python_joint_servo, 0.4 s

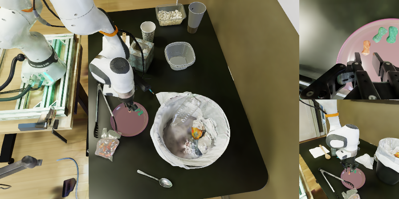R joints -21 25 -5 -146 11 170 105, 383 -213 47, 0 0 -100, 61 -79 0, 26. Camera 464 -661 994, 2 45 -89, 100 -6 0
arm.servo_j([-0.369, 0.433, -0.095, -2.545, 0.191, 2.970, 1.831])
arm.gripper.move(0.026)

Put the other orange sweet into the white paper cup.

arm.servo_j([-0.396, 0.536, -0.065, -2.494, 0.208, 3.024, 1.816])
